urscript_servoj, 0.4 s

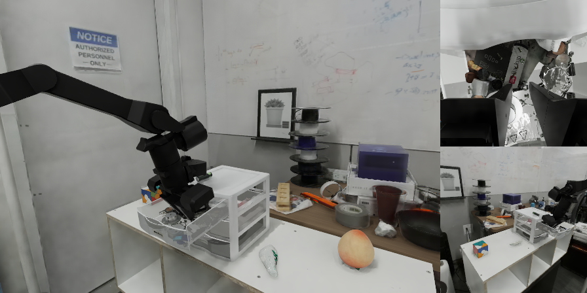R joints -9 129 105 -50 0 -2, 495 -74 125, 28 -4 -96, -12 -99 0, 23. Camera 149 -480 390, 75 64 -19, 64 -77 -4
servoj([-0.1501, 2.2430, 1.8323, -0.8719, -0.0077, -0.0317])
rq_move(186)

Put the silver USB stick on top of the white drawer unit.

servoj([-0.1326, 2.2413, 1.8320, -0.8724, -0.0049, -0.0165])
